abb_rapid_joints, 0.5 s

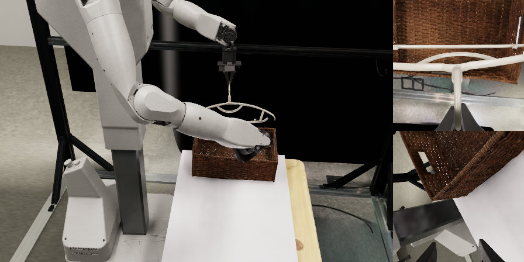R joints -23 -30 42 57 -4 -47 82, 474 -180 251, -39 63 -67, 52 -46 -73, 34. L joints 21 44 -50 -105 -26 42 70, 453 138 385, 4 -21 -98, -100 -1 -3, 5. Torso joints -30. Base. Camera 392 -1547 1277, -4 82 -56, 100 5 0
T_ROB_R: MoveAbsJ [-23.4,-30.3,42.2,56.8,-3.6,-46.6,81.9], vmax, fine, tool0;
T_ROB_R: g_MoveTo 33.8;
T_ROB_L: MoveAbsJ [20.8,44.2,-49.6,-104.9,-25.7,42.4,70.0], vmax, fine, tool0;
T_ROB_L: g_MoveTo 5.4;
Set_torso [-30.0];
Set_base [0.0,0.0,0.0];

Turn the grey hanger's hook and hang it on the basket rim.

T_ROB_R: MoveAbsJ [-24.5,-31.3,44.8,56.8,-7.0,-46.5,80.4], vmax, fine, tool0;
T_ROB_R: g_MoveTo 34.3;
T_ROB_L: MoveAbsJ [28.7,44.5,-58.2,-99.5,-37.6,42.9,79.3], vmax, fine, tool0;
T_ROB_L: g_MoveTo 0.0;
